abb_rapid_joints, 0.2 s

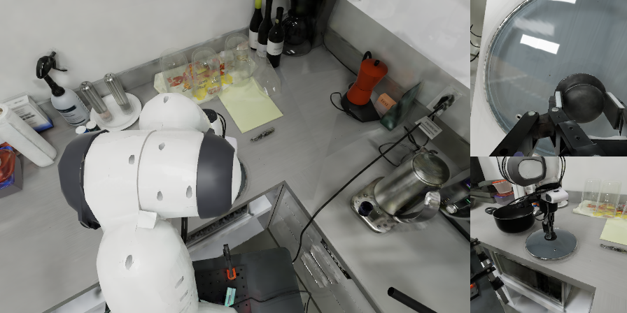R joints -10 21 -2 -138 0 159 42, 480 -102 62, -1 0 -100, 81 59 0, 47. Camera 21 -120 971, 49 -7 -87, -15 -99 -1
MoveAbsJ [-9.9,20.9,-2.3,-138.1,-0.4,158.7,42.3], vmax, fine, tool0;
g_MoveTo 46.8;

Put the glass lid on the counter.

MoveAbsJ [-10.3,23.2,-1.9,-135.3,-0.2,158.5,41.5], vmax, fine, tool0;
g_MoveTo 6.3;
